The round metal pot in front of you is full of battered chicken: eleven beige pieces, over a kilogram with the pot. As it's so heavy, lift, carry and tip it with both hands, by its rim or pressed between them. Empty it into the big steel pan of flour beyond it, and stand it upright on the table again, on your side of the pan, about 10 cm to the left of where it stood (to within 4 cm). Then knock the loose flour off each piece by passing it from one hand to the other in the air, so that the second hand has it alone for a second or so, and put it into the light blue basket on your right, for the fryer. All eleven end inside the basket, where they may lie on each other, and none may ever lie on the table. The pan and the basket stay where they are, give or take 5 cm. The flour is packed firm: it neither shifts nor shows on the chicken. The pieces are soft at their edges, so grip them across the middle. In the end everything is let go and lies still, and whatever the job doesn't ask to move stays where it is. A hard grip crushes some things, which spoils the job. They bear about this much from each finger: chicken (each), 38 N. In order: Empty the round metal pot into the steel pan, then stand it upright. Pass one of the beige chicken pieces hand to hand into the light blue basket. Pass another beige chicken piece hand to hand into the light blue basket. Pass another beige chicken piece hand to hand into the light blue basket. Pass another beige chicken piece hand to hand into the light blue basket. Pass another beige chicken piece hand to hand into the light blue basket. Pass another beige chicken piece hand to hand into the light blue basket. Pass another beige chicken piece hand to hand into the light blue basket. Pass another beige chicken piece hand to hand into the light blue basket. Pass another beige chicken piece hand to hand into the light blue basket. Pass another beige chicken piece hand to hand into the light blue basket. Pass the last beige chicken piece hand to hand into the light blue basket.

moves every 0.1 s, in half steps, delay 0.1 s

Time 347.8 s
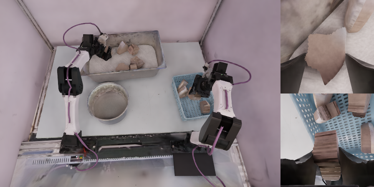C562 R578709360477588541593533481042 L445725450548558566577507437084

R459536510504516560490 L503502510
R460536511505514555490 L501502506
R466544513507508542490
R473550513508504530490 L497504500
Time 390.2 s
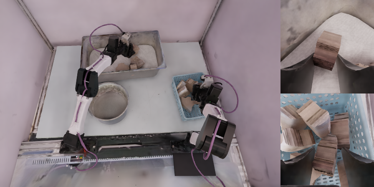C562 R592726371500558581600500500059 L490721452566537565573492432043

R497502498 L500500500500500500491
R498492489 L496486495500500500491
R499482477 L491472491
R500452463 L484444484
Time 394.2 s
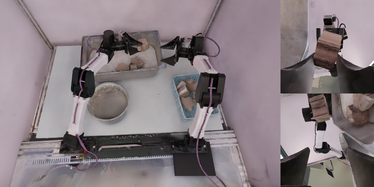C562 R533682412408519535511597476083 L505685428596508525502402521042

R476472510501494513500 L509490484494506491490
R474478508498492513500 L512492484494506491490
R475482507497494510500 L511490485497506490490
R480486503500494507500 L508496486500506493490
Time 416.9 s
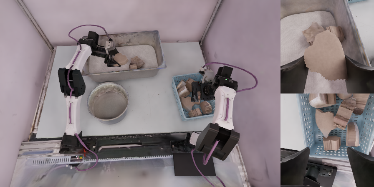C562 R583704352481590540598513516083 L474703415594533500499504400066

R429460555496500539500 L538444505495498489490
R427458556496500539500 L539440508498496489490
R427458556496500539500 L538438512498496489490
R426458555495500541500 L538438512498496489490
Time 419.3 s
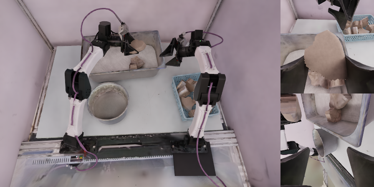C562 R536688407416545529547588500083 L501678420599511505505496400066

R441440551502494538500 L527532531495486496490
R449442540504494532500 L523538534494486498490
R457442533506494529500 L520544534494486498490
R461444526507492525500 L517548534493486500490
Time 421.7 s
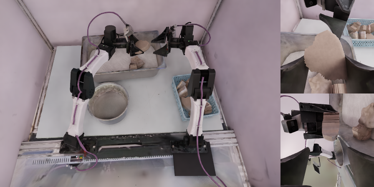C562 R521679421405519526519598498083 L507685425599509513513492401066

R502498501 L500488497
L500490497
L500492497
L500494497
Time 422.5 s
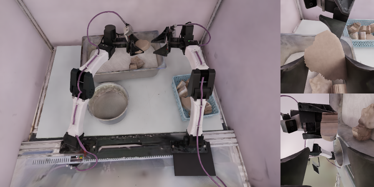C562 R522679421405519526519598499083 L507684425599508513513493401066

hold
hold
hold
R490500503498500496500
R480504508499498492500
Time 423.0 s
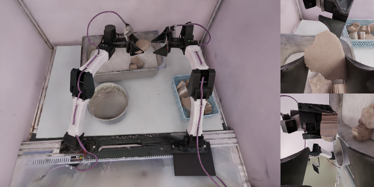C562 R522679421405519526520598499083 L507683425599508512512493401066

R462508512498496486500
R445530515494496484500
R432560515486496485500
R427580516481498489500
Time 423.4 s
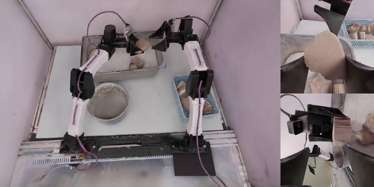C562 R515673423406523526525597506083 L507683425599508512512493401066

R429578520483500493500
R431568524486502495500
R442550525490504497500
R452536525494504501500
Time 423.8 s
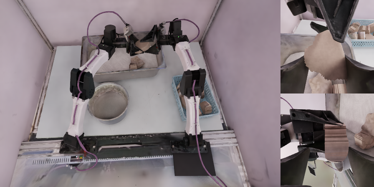C562 R505681424407528523529596500083 L507684425599508512512493401066

R472528522
R484522518
R492524519497502500491
R494526515497502500491
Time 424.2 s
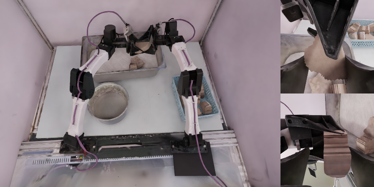C562 R502681425407527524528596500082 L507683424599508512512493401066

R492526514497502500482
R493532510493502500482
R494532508493502500482
R495526506494500501482 L502506501
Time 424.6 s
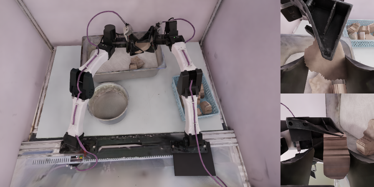C562 R502682427407527525528596500057 L507683424599508512513493401066

R496518502497500500482 L502506501
R496508499497498500482 L502504501
R497502498500498500482 L502504501
R500498497500500500482
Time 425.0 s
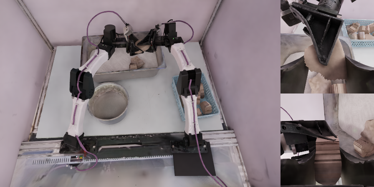C562 R502685427407528524528596498038 L507683424599508512513492401066

R500498497500500500482
R500498497500500500491
R500498497500500500491
R500498497500500500491 L502502501500500500520
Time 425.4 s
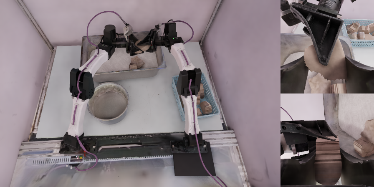C562 R502685427407528524528596498036 L507683424599508512513492401066

L502502501500500500520
L502500501501500498517
R500488500
R502486501
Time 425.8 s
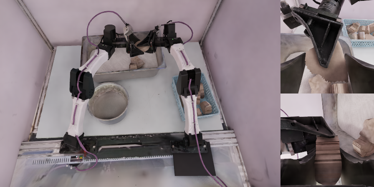C562 R501686427407528524528596496036 L507683424599508512513493401084

R503486500 L500504500
R503486500 L500506500
R504486501 L490506497
R504486501 L480506498
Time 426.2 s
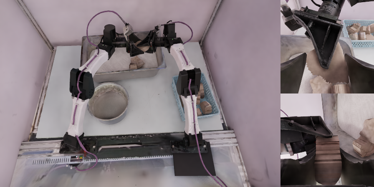C562 R501686427407528524528596496036 L507682425599507512513494401084

R520482497 L456504493
R533478492 L438492490
R552478479506500492490 L423482491500496503500
R567476465508498486490 L415474498503492502500
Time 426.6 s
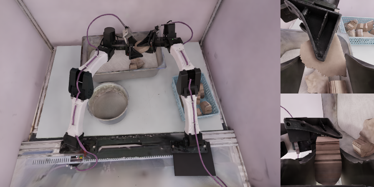C562 R502687427407529524529596497036 L505687422599509510511489401084

R578474450510498475490 L433488501499480509500
R580476440512498469490 L456514496489472515500
R576486432512498462490 L476540495481464523500
R574500428509498460490 L483552503476456527500
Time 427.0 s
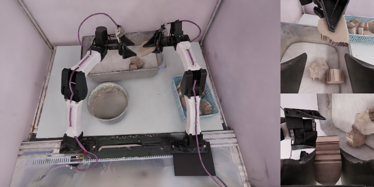C562 R512683423410536526538593502036 L495684422598512518520488403084

R574510428507500456490 L486558505475452528500
R577516430506500455490 L490562503473452530500
R579516431506500455490 L489560502472450532500
R581514432507500456490 L485558504471448531500
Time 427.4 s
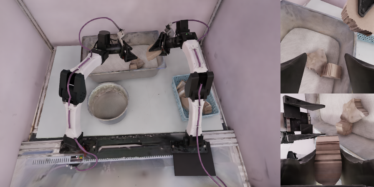C562 R520683414419550529554584508036 L495692421590526534539482410084

R580514430507500456490 L480558503471446531500
R581512428507500456490 L477560501469446529500
R581510432507500456490 L474560501469446529500
R581510432507500456490 L473560500469446529500
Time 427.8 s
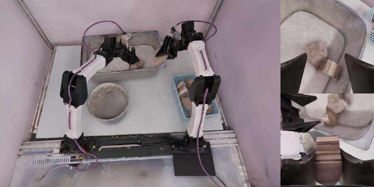C562 R530683406430564532570571512036 L496700421577543547559478423084

R582514434507500456490 L473558500469444532500
R582516434506500455490 L473554500471446531500
R582516434506500455490 L478544504476452527500
R584514435506500455490 L477544508478458524500
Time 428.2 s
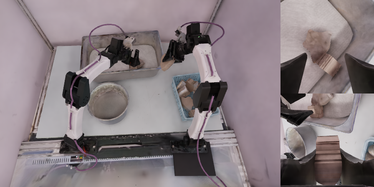C562 R540683398443574537582555515036 L495706419559558555577478440084

R582516434506502455490 L476548510482468519500
R584516435506502455490 L477548508485478514500
R584516435506502455490 L479542505489486512500
R584514438506502455490 L486530505493490510500
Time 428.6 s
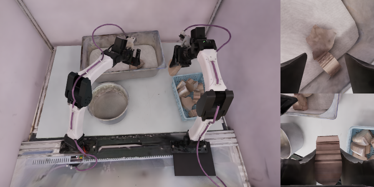C562 R550684390459581542591537518036 L494708419549565559585480451084

R585514440506502455490 L490528507494492508500
R585514443506502455490 L493526507495494506500
R586516446508502454490 L494522505496496505500
R586514446508502454490 L496516502
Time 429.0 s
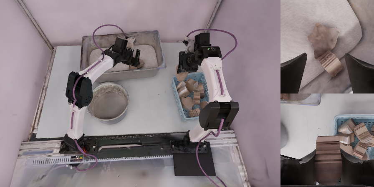C562 R560684381475585546597519518036 L493710419546567558587481454084

R586514449509502453490 L499504502
R586510453509502453490
R567508472507502463490 L500496503
R562508476506502467490 L502496501
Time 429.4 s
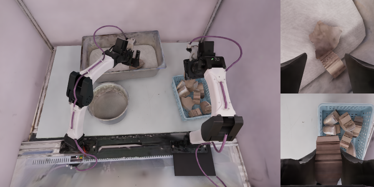C562 R569685372491586551598499519036 L492712419544568558587482455084

R560510479505502469490
R558514475504502471490
R547510480503502475490
R542506486504502478490
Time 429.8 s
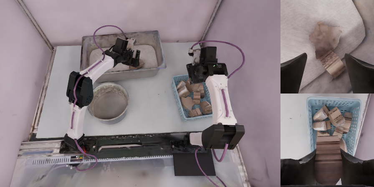C562 R575685368501584554597487519036 L492712420544568558587482455084

R540508489502502480490
R538512488500504480490
R537510487498504482490
R535508489500504483490
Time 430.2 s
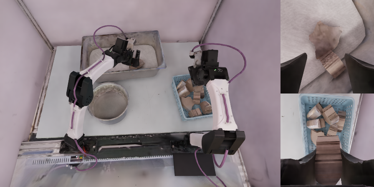C562 R578685366506583556596480518036 L492712420544568558587482455084

R533508489500502483490
R533510489501504486490
R530508489501504486490
R526508494498504489490
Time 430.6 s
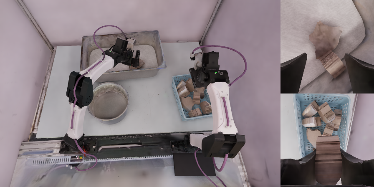C562 R581685364510582557595476518036 L492712420544568558587482455084

R521508498497504490490
R520510500497502493490
R517510500497504493490
R517510500497504493490
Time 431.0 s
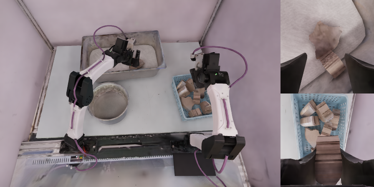C562 R582685364512581557595474518036 L492712420544568558587482455084

R513508499496502495490
R510506500
R506506502
R502506501
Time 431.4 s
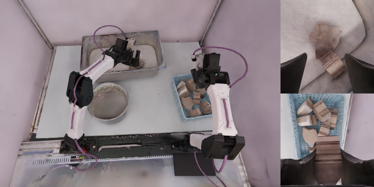C562 R583685364514581557594472517036 L492712420544568558587482455084

R499506502
R497506500
R497504500
hold
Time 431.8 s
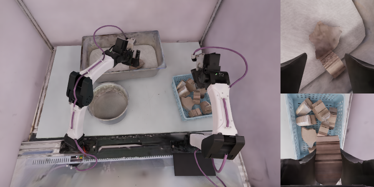C562 R584686364515581557594471517036 L492712420544568558587482455084

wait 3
R504514491496504505490 L500502497496498505500
R510530483493508510490 L498504496493498510500
R514550473487512515490 L497508493491496516500
R516558467485514521490 L497516488486496522500
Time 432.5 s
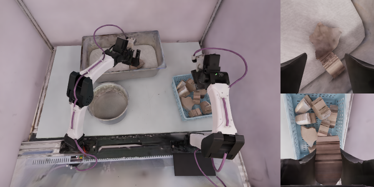C562 R586690362515584552595473515036 L493710421543568559588483455084

R515562466485514524490 L497538488484496523500
R511564464486514527490 L497554493482496522500
R509566467485514528490 L501568506486498517500
R506564467486512529490 L503574517488498513500
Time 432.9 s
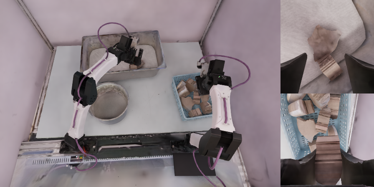C562 R590699356513589544598482509036 L495712421538572558589487457084

R507564470486512529490 L506572522490498510500
R505566469487512528490 L511564525493500507500
R500568476490508525490 L507546517494500505500
R497570483493504520490 L503532510494500505500
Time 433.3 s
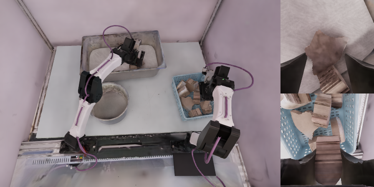C562 R594709350506593535600494500036 L497722426536575556590489458084

R493570493497498515490 L498518499495500504500
R492570501502496511490 L496510495496500505500
R491570509505496506490 L494510491495500504500
R492568511506496505490 L494510491495500504500
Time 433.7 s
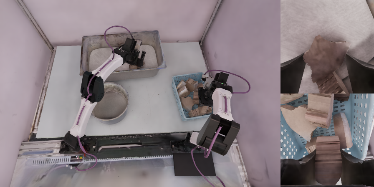C562 R594721348501595531600499498036 L498724427535575556590489458084

R491558509504498505490 L494510491495500504500
R489560505503498507490 L494510491495500504500
R486552499499498509518 L494510491495500504491
R486548499499498509518 L495508494496500505491
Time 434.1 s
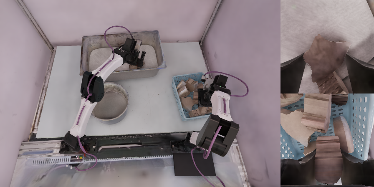C562 R595724349504593536600496498037 L498724427535575556590489458083

R484534496495498511516 L496506495498500503482
R489502505503498507500 L498504499499500502482
R489496502503498507500 L500502500500502500482
R489496502501498506500 L500502500500502500482
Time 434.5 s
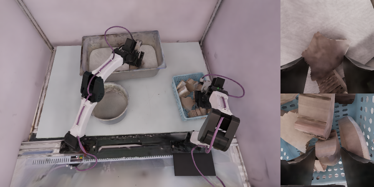C562 R594730349501595532600499499054 L497724426534576555590489458067

R490496500 L500502500500502500482
R491496499 L500502500500502500491
R491498499 L500502500500502500491
R492482494 L498488499500500500491
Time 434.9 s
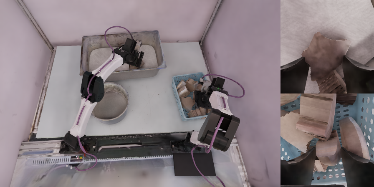C562 R594730349501594533600500499054 L497724426534576555590490458065

R493468490 L496474495
R494432484 L493442490
R498398479 L489412485
R500384483 L492404487504504498490
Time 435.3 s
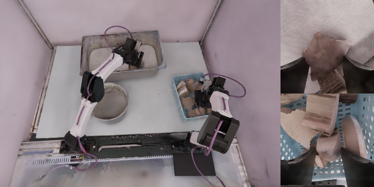C562 R593726348499594534600501500054 L496723426533578554591490459065

R497388483497500500500 L495410486507506497490
R494410478492500504500 L497420488508508496490
R479434488489498512530 L501422491512512494490
R466448503491496516530 L508412496518516488490
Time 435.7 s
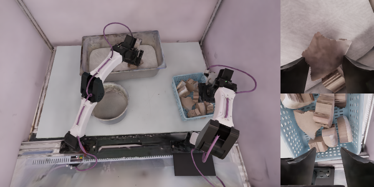C562 R593708350499592538600501500058 L495719424532579552590492457065

R455464522492494521521 L511408498522520486490
R445476535492494524500 L513408499525522486490
R440482543495494528500 L518410503526524484490
R439480547496496529500 L520416507528524485490
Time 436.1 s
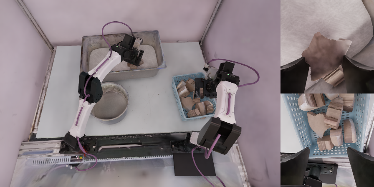C562 R587702354489592537599510505084 L496715423537577552586493450065

R441476551499496529500 L520416510529524484490
R440474553499496529500 L519414511529522484490
R439476554499496529500 L519408511530522482490
R438476552499496529500 L517404514532522483490
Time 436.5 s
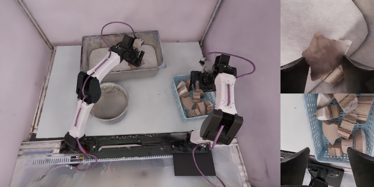C562 R579699363476590537597523509084 L498714422544574551580494441065

R437476553499494529500 L515404513532524483490
R437476553501494530500 L514404515532524483490
R437474553501494530500 L511406513530522482490
R437476553501494530500 L508408513530522482490
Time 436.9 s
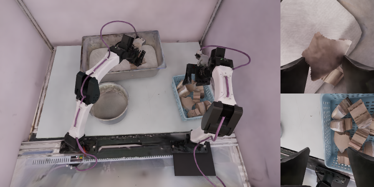C562 R571696371463585537593535513084 L500710422551569551573496432065

R439474557501494530500 L506408512530522482490
R438474559501494530500 L507406515530522482490
R438472562502494531500 L508404513533522482490
R437472560503494530500 L506404512533522482490
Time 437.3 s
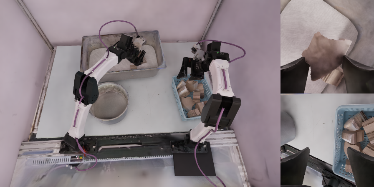C562 R563693379451579536587547516084 L502708422558564550566499425065

R436472562503494530500 L506404509532524483490
R436470565506492529500 L507402510530524482490
R436470568506492529500 L506400512531524481490
R438470569506492529500 L507400510531524481490
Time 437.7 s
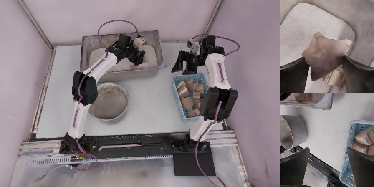C562 R554690387439572535579558520084 L503706422564560548559502419065

R436470568505492531500 L506398509533524482490
R438470566507492532500 L507398507533524482490
R436470565507492532500 L506398505532524483490
R436470565507492532500 L506398505532524483490
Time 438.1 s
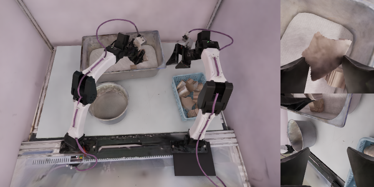C562 R546687396429562534570567524084 L505703423571555545551506414065

R435468566508492530500 L505400504532524483490
R435468566508492530500 L505396506533524482490
R436468565507492532500 L505392506534524480490
R438466566507492532500 L505392506534524480490
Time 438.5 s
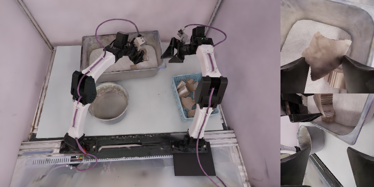C562 R537684406420550532558576528084 L506700423577550540541510409065

R455472549505494524500 L503396507530518482490
R458474544505494521500 L503398507529518484490
R460476538506494519500 L503398507529518484490
R459474540506494519500 L503398507527518483490
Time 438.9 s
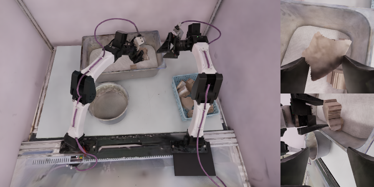C562 R532682412415542531551581529084 L507698423580546538535514407065

R467484533504494515500 L499412504523514485490
R470486528503494512500 L499422504521512485490
R474488526503496512500 L498428506519510487490
R475486524505496511500 L498428506519510487490
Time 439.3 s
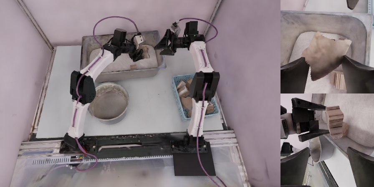C562 R528680416412536530545584531084 L508694423583543535531517406065

R475488524505496511500 L498426506519510487490
R475488524506496509500 L497428508519510487490
R476492522506496509500 L497430508519508487490
R479492519504496508500 L497434508517508487490
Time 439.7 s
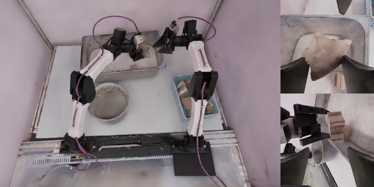C562 R526679419410532529541586532084 L508692423585541534528519406065

R480492518504496508500 L497438508517508487490
R484492516505496506500 L495438506515506489490
R486496512505498504500 L494442508515506489490
R490496510 L494444508514504491490
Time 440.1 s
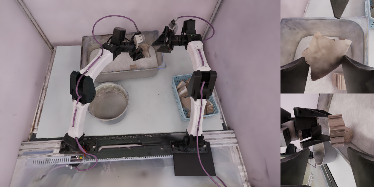C562 R524678420409530529538587532084 L508691423586540533527520406065

R490498510 L494444508513504489490
R490498507 L494448508513504489490
R490498507 L496458505510502493490
R491498509 L500470500506502495490
